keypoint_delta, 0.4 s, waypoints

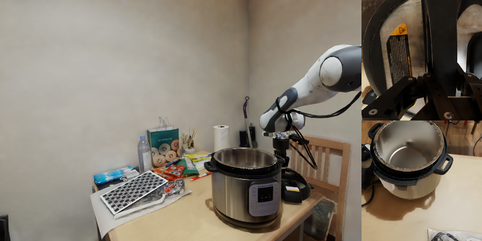R 494 418 860, 2 100 -3, -18 -3 -98, 30. Camera 515, -1 15 99, 100 6 0

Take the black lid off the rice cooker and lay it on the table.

R496513510500500533493502481
